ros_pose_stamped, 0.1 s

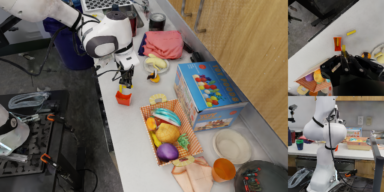R 543 139 122, 6 -2 -100, 41 91 0, 12. Camera 539 -469 800, 8 62 -78, 99 -12 0
pose: {position: {x: 0.5426, y: 0.1390, z: 0.1223}, orientation: {x: 0.209, y: 0.977, z: -0.004, w: 0.030}}
gripper: {position: 0.0119}

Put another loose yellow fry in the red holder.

pose: {position: {x: 0.5260, y: 0.1341, z: 0.1285}, orientation: {x: 0.200, y: 0.978, z: -0.008, w: 0.052}}
gripper: {position: 0.0000}
